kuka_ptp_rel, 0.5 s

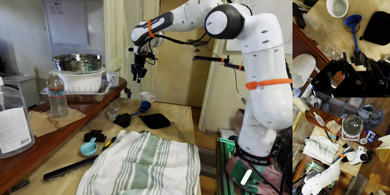R joints -3 20 -24 -93 15 118 -94, 636 -249 238, 12 3 -99, -88 46 -9, 42. Camera 226 639 507, 33 -87 -37, -93 -37 5

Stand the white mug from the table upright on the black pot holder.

PTP_REL {A1 -13.17, A2 19.91, A3 3.10, A4 27.76, A5 -1.14, A6 -12.29, A7 -15.39}
GRIP(32.4)
